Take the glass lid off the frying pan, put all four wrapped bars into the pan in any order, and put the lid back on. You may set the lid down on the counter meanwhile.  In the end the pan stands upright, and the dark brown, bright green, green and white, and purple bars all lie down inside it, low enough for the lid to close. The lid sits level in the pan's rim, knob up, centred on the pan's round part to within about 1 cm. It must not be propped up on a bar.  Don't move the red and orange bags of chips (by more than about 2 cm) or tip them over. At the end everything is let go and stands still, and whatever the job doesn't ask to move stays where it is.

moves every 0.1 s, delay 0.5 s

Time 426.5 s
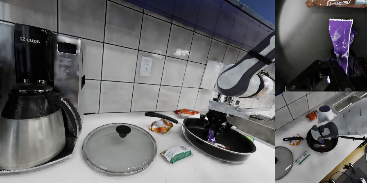C511 R601571374497600499411498545026e624429289

R505502500500501497490
R504502499
R504502499
R503501499
R503501499
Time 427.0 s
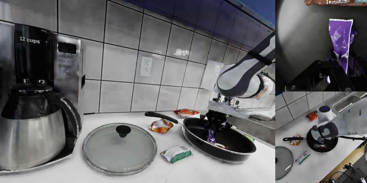C511 R602571375498600500411498545026e624429289

R502501499
R502501499
R501501498
R501501498
R501501498
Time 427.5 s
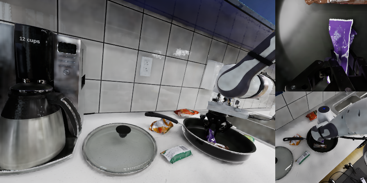C511 R602571375500600501411499546026e624429289

R500501498499500500514
R500501498499500500511
R500500498499500500511
R499498499
R498485501
R497473502
R499455501
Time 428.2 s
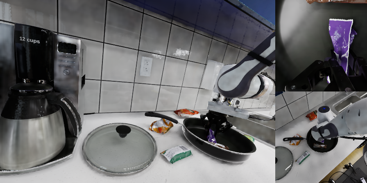C511 R603572375500600501411500546029e624429289

R501440498
R519434495500503500500
R536436492500506500500
R548453490499508501540
R553471487499509502540
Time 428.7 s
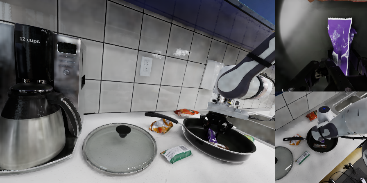C511 R603572375500600500411500546037e624429289

R551486485499508502537
R533493484499505503528
R530494485499505503520
R530492487499505504511
R537491489500506504500
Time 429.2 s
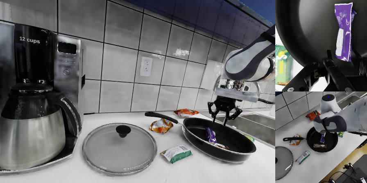C511 R613554378502600501414501552044e627423280

R528490490500505504500
R529492489500505504500
R526493489501505504500
R526494490501505504500
R524495491501504504500
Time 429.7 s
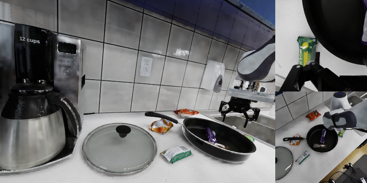C511 R630554377504600500420503559077e631422279

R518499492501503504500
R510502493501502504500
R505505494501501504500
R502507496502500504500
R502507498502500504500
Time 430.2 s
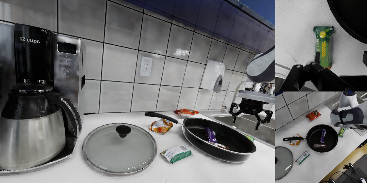C511 R642554376504600499424503565077e634422279

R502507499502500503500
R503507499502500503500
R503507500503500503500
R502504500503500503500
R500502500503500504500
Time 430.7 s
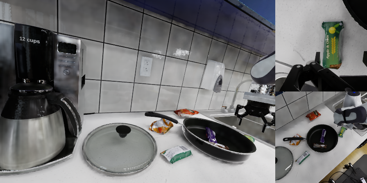C511 R648555374503600498427504568077e635422279

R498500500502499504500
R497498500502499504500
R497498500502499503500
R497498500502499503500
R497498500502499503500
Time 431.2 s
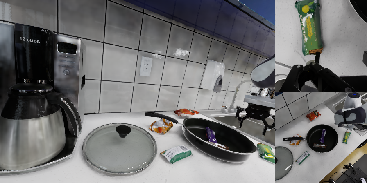C511 R650559374504600498428504569077e636423281

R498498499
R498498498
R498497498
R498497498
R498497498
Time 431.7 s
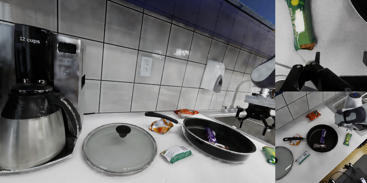C511 R650559374502600499428502569077e636423281

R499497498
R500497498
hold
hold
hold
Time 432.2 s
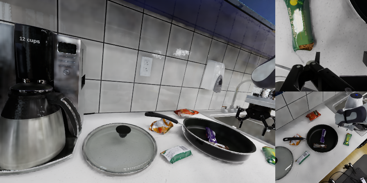C511 R650559374500600500427500568077e636423281

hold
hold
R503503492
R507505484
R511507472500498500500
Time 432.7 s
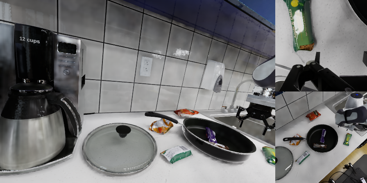C511 R650558374500600500427500568077e636422280

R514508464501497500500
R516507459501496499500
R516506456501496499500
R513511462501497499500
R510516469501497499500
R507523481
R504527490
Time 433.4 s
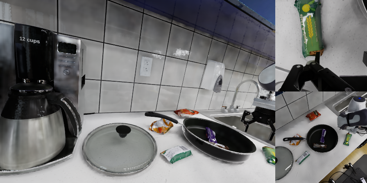C511 R653561366500600500426500568077e637421278

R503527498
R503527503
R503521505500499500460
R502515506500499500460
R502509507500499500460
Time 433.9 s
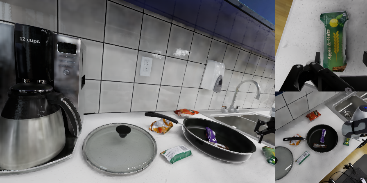C511 R656567354500600500424500566077e639419274

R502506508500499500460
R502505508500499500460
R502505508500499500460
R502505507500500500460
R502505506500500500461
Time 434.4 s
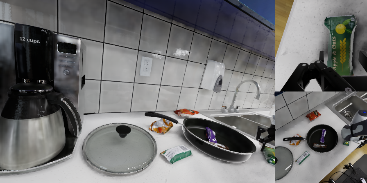C511 R657573352501600500424500565060e639421277

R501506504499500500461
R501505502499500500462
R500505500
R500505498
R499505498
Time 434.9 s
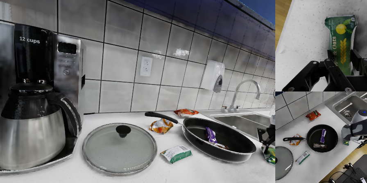C511 R657573353501600501424500565038e639421278

R499505497
R499495497
R499486497
R498466498
R496447497
R480434498498496500490
R465428499499493500490
R453443498499490499490
R448461497498490499490
